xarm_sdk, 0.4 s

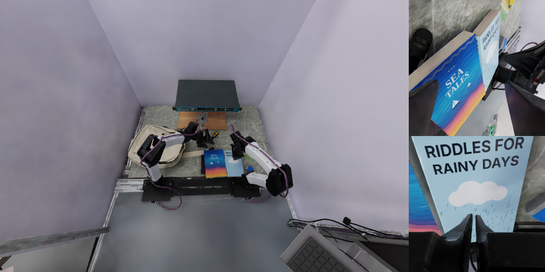R 161 -235 94, 18 0 -98, -2 -100 0, 4. L 261 -55 117, 9 -83 -55, -8 -55 83, 80. Camera -180 12 975, 51 -3 -86, -2 -100 3
right.set_servo_cartesian([161.4, -234.7, 94.1, -179.9, -10.4, -1.2])
right.set_gripper_position(38)
left.set_servo_cartesian([260.9, -54.6, 117.4, 123.4, -6.5, 1.6])
left.set_gripper_position(773)

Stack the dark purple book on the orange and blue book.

right.set_servo_cartesian([162.3, -234.6, 97.1, -180.5, -11.0, -1.4])
right.set_gripper_position(31)
left.set_servo_cartesian([270.9, -68.8, 122.5, 118.8, -0.1, 3.5])
left.set_gripper_position(775)
